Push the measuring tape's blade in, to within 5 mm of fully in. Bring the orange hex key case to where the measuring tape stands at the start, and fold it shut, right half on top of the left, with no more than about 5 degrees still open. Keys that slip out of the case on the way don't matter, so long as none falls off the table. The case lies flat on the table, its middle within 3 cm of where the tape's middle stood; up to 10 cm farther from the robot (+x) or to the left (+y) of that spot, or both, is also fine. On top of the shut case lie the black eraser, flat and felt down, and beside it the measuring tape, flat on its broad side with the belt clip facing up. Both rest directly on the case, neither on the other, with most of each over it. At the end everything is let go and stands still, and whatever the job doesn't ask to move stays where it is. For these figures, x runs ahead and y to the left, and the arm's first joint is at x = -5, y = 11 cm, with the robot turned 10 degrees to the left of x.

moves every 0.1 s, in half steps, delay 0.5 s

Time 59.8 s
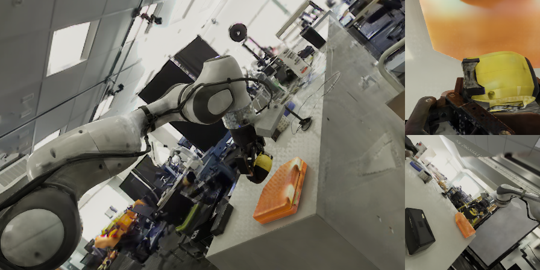C504 R494567428454583533434494425081e424489344

R503510524513498503490
R507504521513500501490
R508508519513500501490
R508510519513500501490
R510514518512500499490
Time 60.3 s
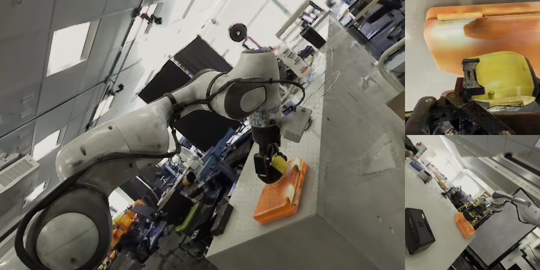C504 R497573426447576538434492425081e432496342

R510512518512502499490
R510508520512502499490
R510504520512502499490
R510500518512502499490
R510500520512502499490
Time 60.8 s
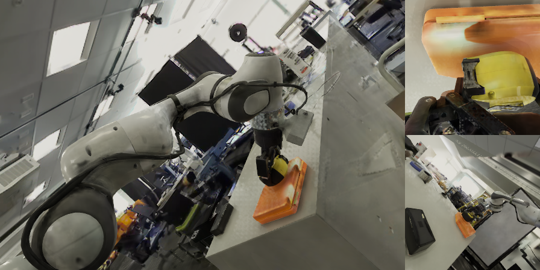C504 R497575427446575538435491424081e433497343

R510500520512502499490
R509500514508502500490
R508502509
R505500505
R505498503
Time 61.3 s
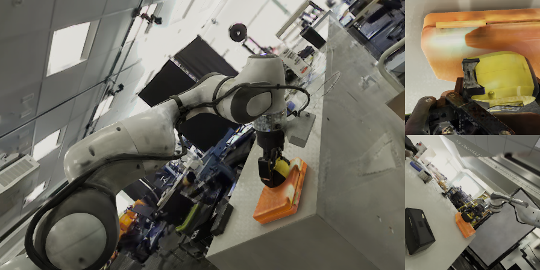C504 R497576427445575538436492424081e434498343

hold
hold
hold
hold
hold
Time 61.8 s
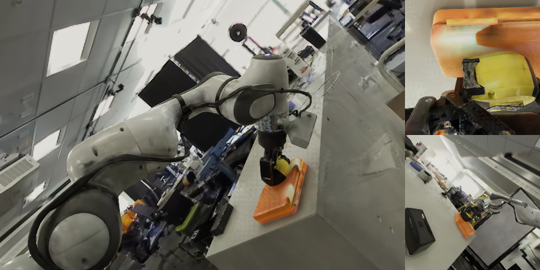C504 R498576429446573542435495424081e434499343

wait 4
R498500498500500500514
R498500498500500500507
R498500498500500500507
R497502497
R495504495
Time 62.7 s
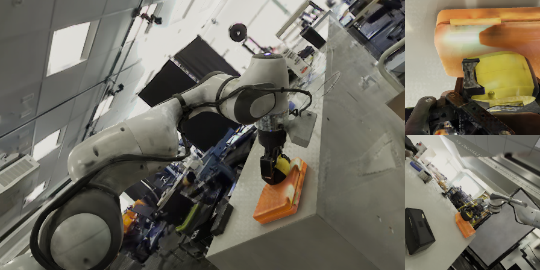C504 R498576429446573542435495424081e434499343

R495506495
R495506495
R495506495
R495506495
R495504497
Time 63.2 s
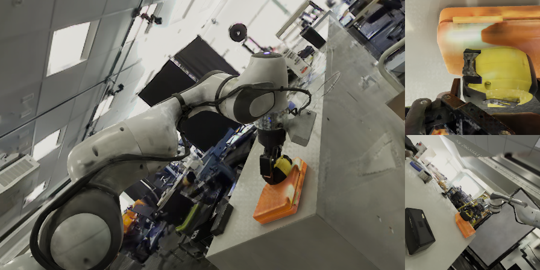C504 R498575430446573542435496424087e434499343

R497502497
R500476498
R500452498
R500428498
R500412500
R470428521492514500500
R442450543485524499500
R400480568477538499500
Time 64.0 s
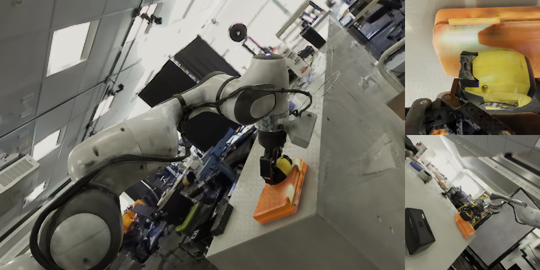C504 R498575429446573542435495424087e434498343

R374504588470550494500
R363514586466562493500
R364516574461568492500
R381514554459574490500
R398514540459574488500
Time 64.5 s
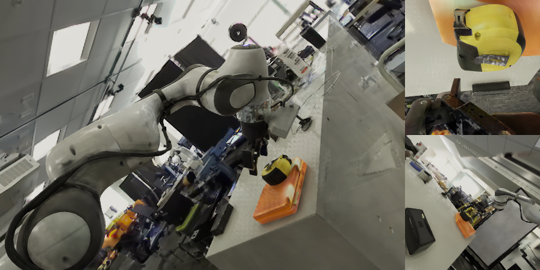C504 R494564432448574542432493427087e428493343

R409514536459576488500
R414512539459574488500
R417510544459574488500
R419510550458574486500
R422508555460574486500
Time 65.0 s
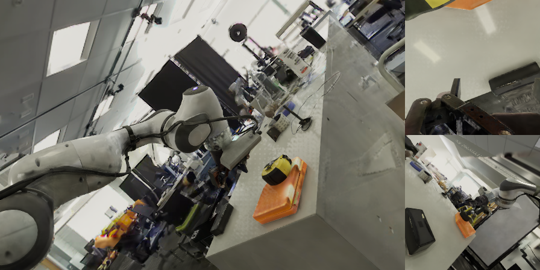C504 R471566450465584540410482459087e410480345

R425508559462574486500
R427506562465574487500
R431504568465574487500
R444504565467566491500
R458506562469558490500
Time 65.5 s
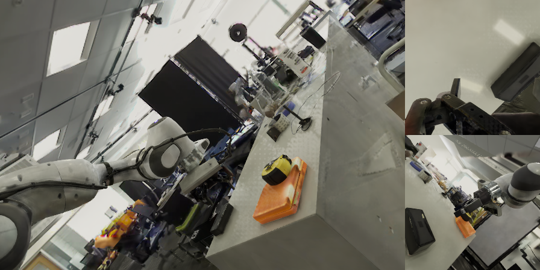C504 R453569457484595525402482507087e397475346

R486506548480538492500
R507504535489524494500
R520502524493512495500
R522498518495508495500
R516496517497506495500
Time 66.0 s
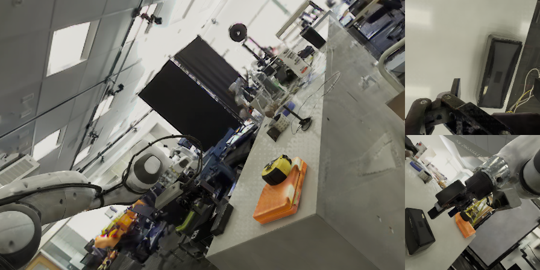C504 R435570465496600506414494550087e393476352

R512496518497504495500
R506498517
R503500514
R502502508
hold
